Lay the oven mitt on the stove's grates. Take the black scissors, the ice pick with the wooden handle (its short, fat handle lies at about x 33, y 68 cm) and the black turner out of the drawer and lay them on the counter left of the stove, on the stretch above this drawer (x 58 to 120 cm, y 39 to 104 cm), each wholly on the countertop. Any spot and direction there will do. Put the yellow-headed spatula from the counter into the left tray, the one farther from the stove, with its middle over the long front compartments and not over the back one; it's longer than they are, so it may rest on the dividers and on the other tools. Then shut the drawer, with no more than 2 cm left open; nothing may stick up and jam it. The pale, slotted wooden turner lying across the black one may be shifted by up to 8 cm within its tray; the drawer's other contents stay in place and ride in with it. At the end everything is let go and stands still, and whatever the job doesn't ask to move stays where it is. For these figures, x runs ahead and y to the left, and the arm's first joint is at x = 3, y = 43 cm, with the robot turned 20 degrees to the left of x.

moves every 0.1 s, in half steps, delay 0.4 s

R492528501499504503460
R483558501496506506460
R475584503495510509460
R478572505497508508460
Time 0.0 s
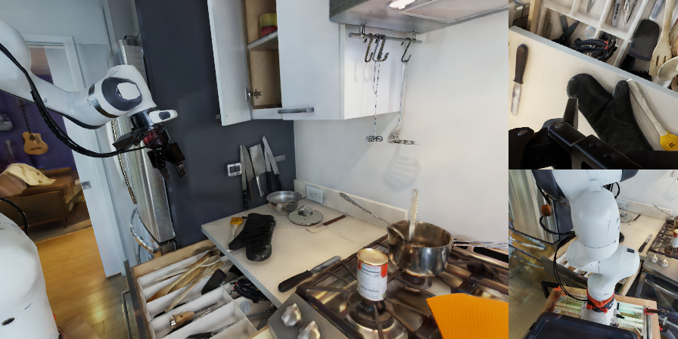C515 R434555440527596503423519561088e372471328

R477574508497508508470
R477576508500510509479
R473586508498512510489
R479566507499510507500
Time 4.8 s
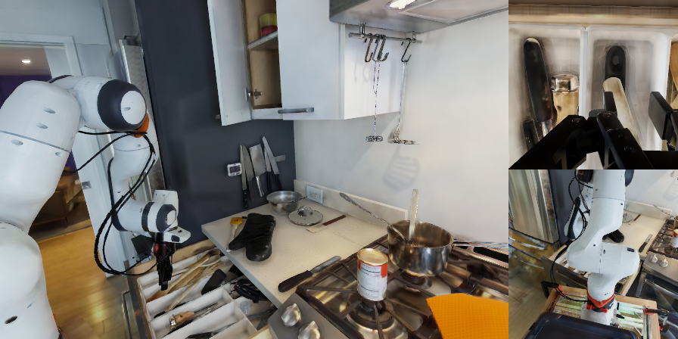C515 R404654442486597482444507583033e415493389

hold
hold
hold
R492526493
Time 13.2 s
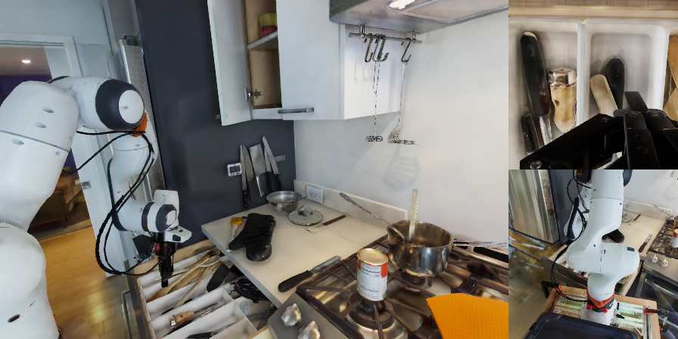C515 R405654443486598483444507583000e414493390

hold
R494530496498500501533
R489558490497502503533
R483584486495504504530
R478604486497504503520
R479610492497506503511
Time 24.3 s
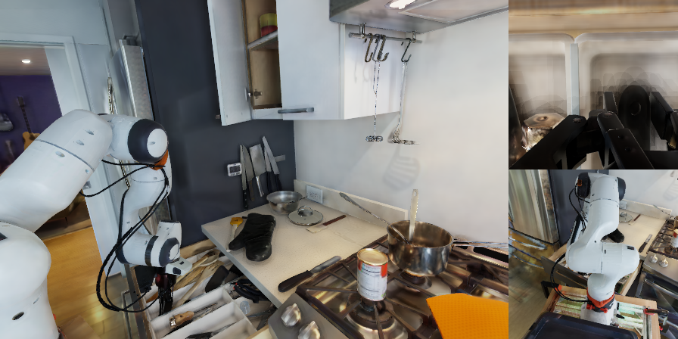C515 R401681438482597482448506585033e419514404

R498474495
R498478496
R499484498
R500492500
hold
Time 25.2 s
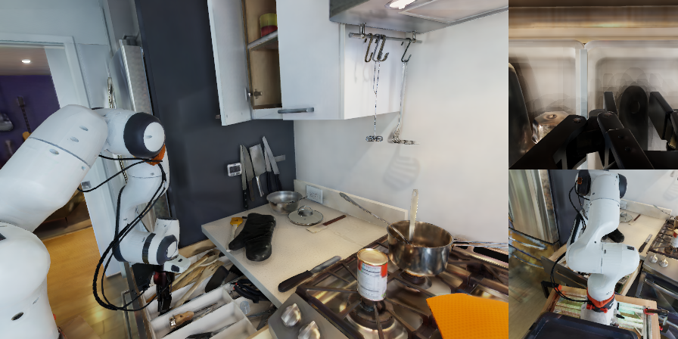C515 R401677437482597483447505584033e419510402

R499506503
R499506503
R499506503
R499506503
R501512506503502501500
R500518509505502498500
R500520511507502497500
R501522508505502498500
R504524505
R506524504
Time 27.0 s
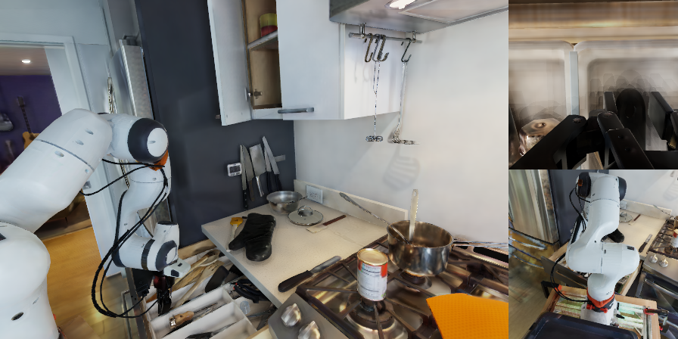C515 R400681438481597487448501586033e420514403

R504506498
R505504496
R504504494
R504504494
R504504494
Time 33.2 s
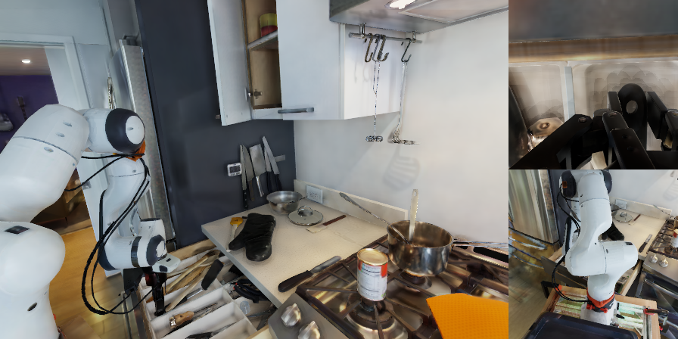C515 R398678438496599488452509587027e402509406

R502470495514502478490
R503468497515500480490
R502468499514500483490
R504464498513498485490
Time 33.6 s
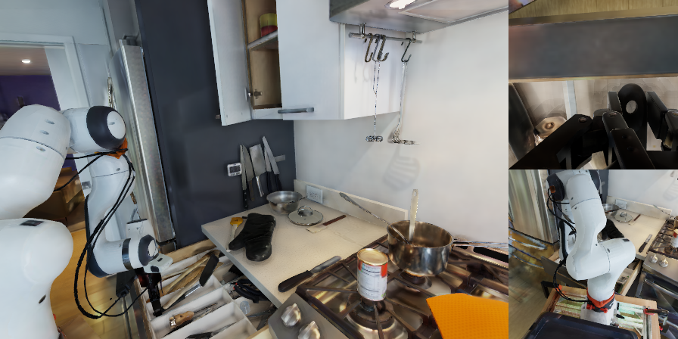C515 R398677437507599491454511588027e388508407

R506462499514498487490
R506466499512498492490
R504472500509498496490
R504476500508500499490
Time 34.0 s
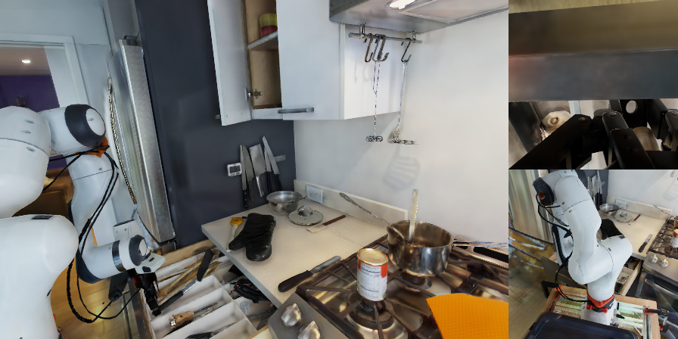C515 R398675436516599496455511589027e376507405

R504476500506500499490
R503478501506500499490
R501478502506500499490
R500480500
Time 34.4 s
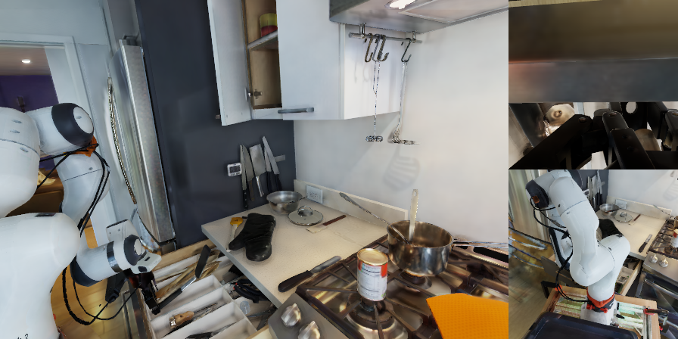C515 R398673436520598498454511588027e370507404

R497484499
R497490499
R497496499
R500500500
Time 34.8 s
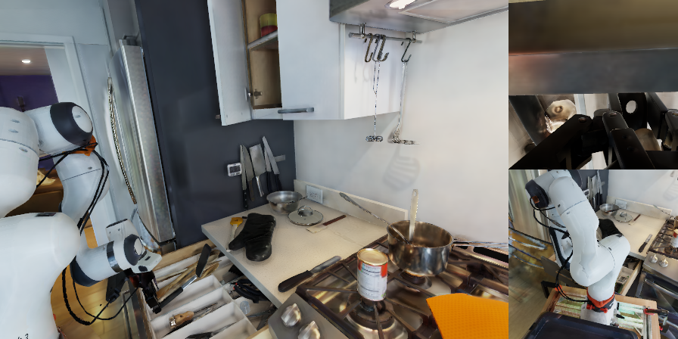C515 R399672437520598500455509589027e370506403

hold
R503504503
R503504503
R502504504
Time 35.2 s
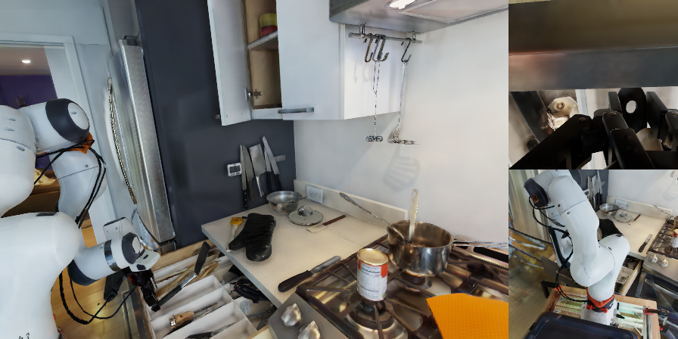C515 R398670436520598501455508589027e369504402

R501504502
R501504502
R501504502
R501504502
R497500499
R493496494
R489492490497500499490
R485490487
R484490485
R489490485
R494490487
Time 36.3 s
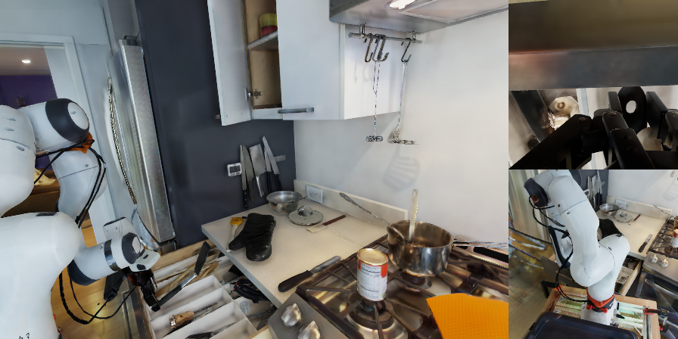C515 R398670436520598501455508589027e369504402

R498488490
R500488491
R499490492
R499492492
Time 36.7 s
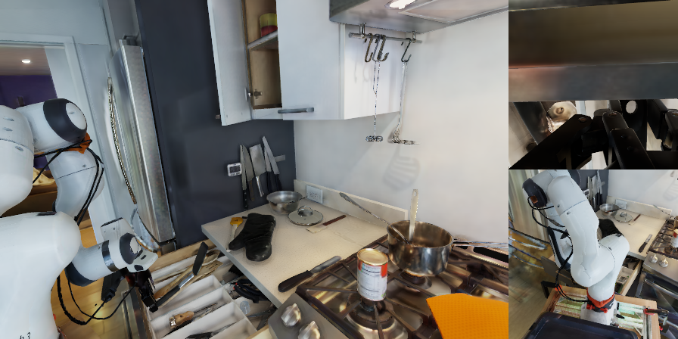C515 R396670436520598501454508588027e368504401

R498496495
hold
hold
hold
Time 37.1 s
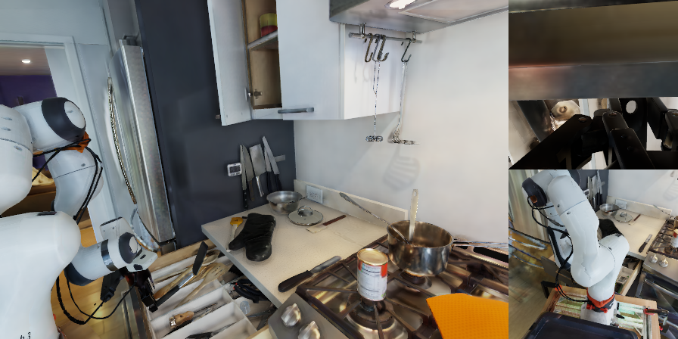C515 R396669435521598501455509589027e368503400

hold
R507460506500498500490
R516416510502496504490
R531382521501492508490
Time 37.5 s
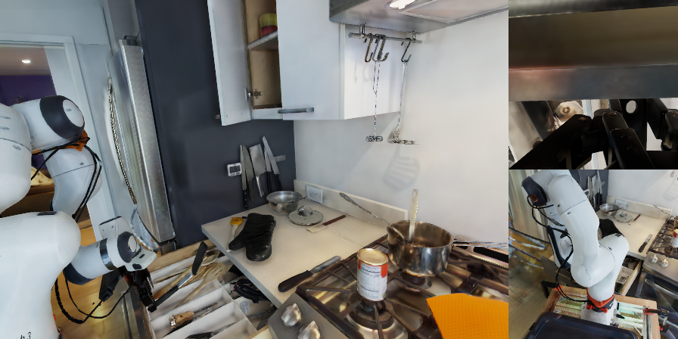C515 R396668434521598500455510589027e368502399

R543360527501490513490
R563360533499488518490
R581368538496488521490
R595382545497486523490
R602394555497486523490
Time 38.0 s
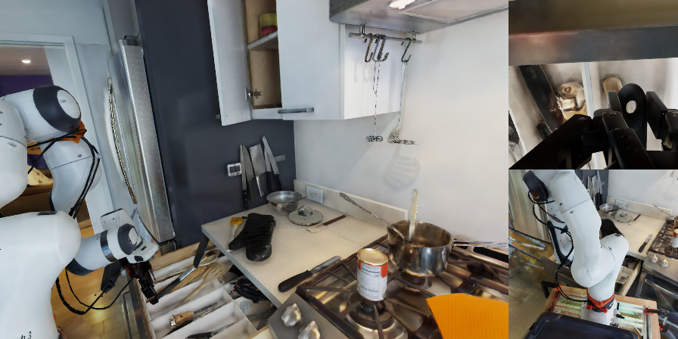C515 R399660437520598500455509589027e371495394

R602402566498488521490
R598410572498488521490
R566440558499488513490
R537470543500490509490
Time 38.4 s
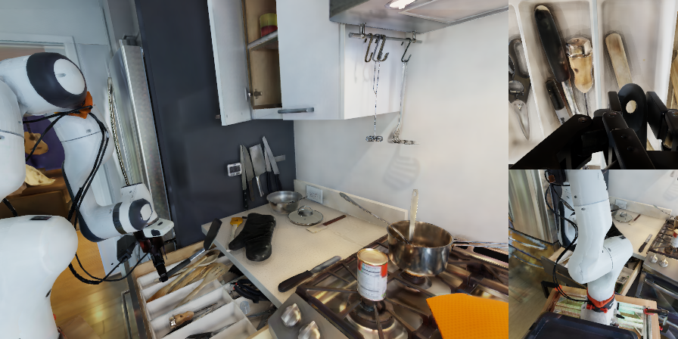C515 R410642441511599499452507587027e388482382

R512494526500492504490
R499506518499494503490
R498508516
R506508517
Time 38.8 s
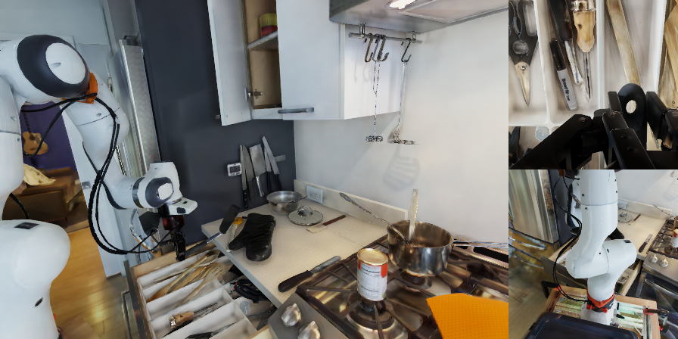C515 R424628448502600498449503586027e396478374

R509508516
R510508513
R509508509
R502506505
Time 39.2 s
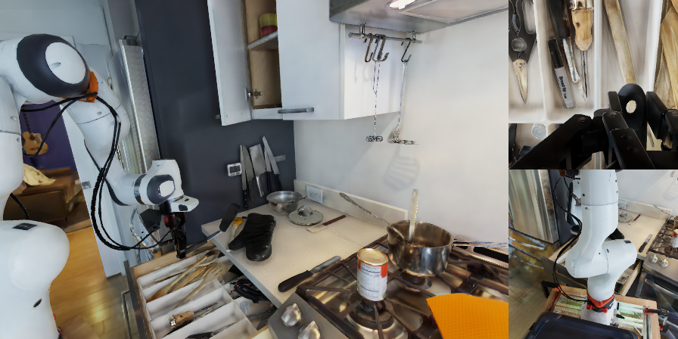C515 R423627449501600497447503585027e397478374

hold
hold
hold
R499496498
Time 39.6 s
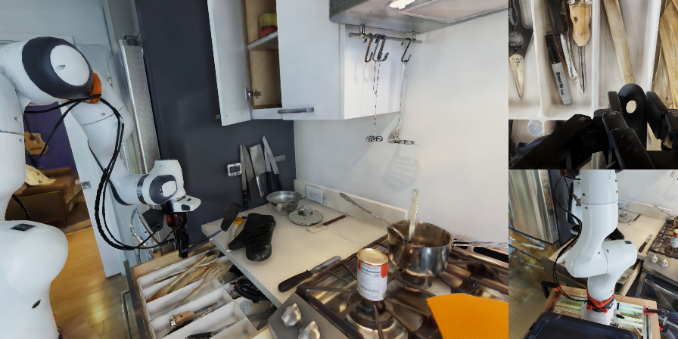C515 R425628451501600498446502584027e398479375

R499496498
R499496498
R499496498
R499496498
R499496498
R499496498
R527496488
R555498477499500503490
R580498468
R597498463
R601498461499498503490
R595498463497498503490
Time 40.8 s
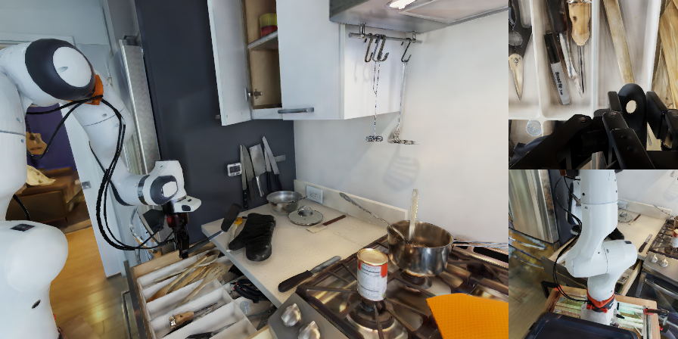C515 R426629451500600497446503584027e398479376

R593498467
R592500470498498505490
R592504471
R596508470498498505490
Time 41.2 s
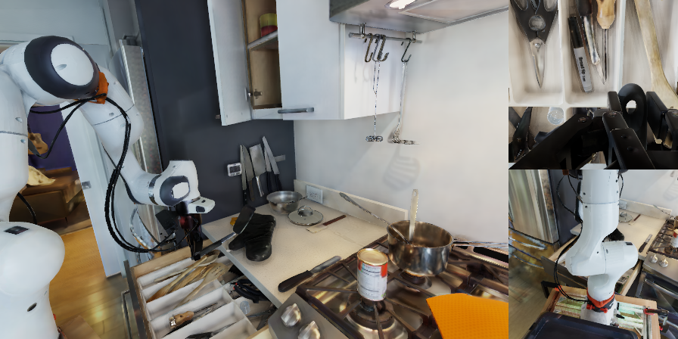C515 R439629445499600497447502585027e402479375

R599512471
R599514471495498504490
R600516474
R601518476495498504490
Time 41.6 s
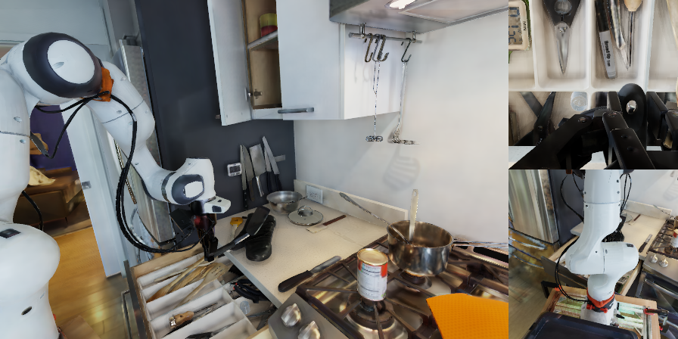C515 R452627440497600496447501585027e406479373

R600518479
R603522484495498504490
R605524490494498507490
R595524497494498507490
